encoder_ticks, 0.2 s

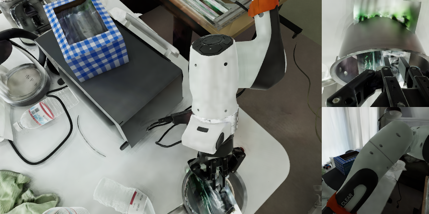R joints 45 58 8 -74 11 165 -28, 544 683 70, 23 53 -82, -92 40 0, 20. Camera 685 651 610, -26 -36 -89, -79 62 -2
2558,2709,2138,1212,2170,3924,1729,20

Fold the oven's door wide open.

2558,2709,2138,1212,2172,3924,1727,26
